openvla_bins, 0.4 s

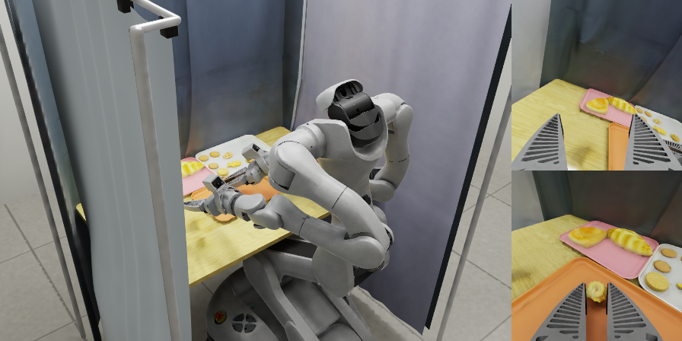R -116 54 2021, -80 39 46, 19 -56 81, 36. L -196 71 1758, -61 -12 79, 65 -65 40, 119. Camera 1235, 0 -83 -56

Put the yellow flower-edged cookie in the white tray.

136 105 158 128 140 135 72 128 128 128 128 128 128 253
